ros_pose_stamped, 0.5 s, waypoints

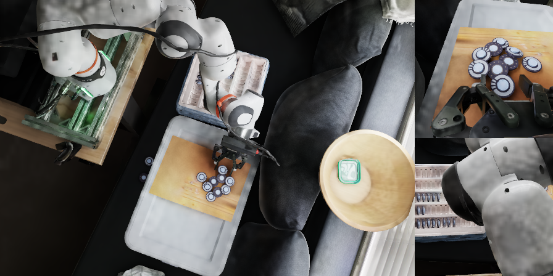R 555 -140 -164, -5 -81 -58, -99 -1 11, 60. Camera 553 -318 1200, -7 20 -98, 94 34 0
pose: {position: {x: 0.5546, y: -0.1396, z: -0.1637}, orientation: {x: 0.649, y: -0.607, z: 0.290, w: 0.355}}
gripper: {position: 0.0601}

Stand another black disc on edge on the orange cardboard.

pose: {position: {x: 0.5555, y: -0.1361, z: -0.1680}, orientation: {x: 0.649, y: -0.612, z: 0.291, w: 0.346}}
gripper: {position: 0.0200}
